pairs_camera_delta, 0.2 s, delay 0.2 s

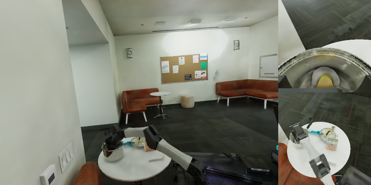R -225 482 1115, -58 62 53, 57 -17 81, 50. Camera 646, -9 -99 -14

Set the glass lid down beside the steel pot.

position x=-2 y=-8 z=-1 rotation rx=+0.0 ry=-0.1 rz=+0.4 grip=-3
